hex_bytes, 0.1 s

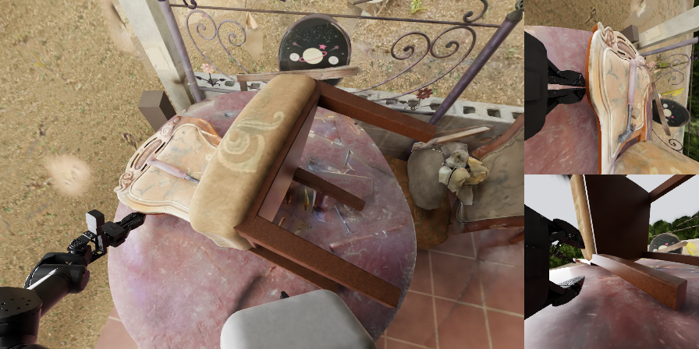R 11 889 27, -47 9 88, -3 99 -12, 67. L -536 908 320, 36 59 72, 89 0 -45, 0. Camera 960, -6 88 47, 100 6 0

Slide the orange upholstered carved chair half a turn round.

80080080080080080042D7FF8027FD80B7FF7FCFFF
